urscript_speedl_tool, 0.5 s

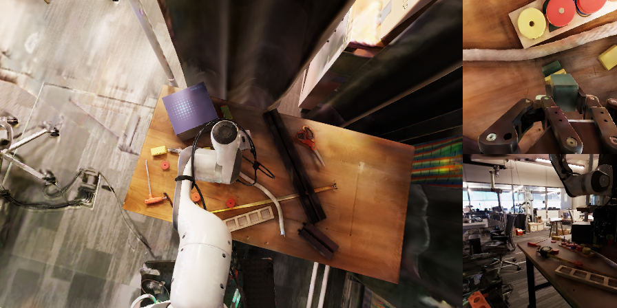R -18 920 161, 0 100 0, -82 0 57, 28. Camera 989, 0 99 17, 100 0 0

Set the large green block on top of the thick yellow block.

speedl(in_tool([0.001, 0.000, 0.012, 0.00, 0.00, 0.00]), a=5)
rq_move(255)
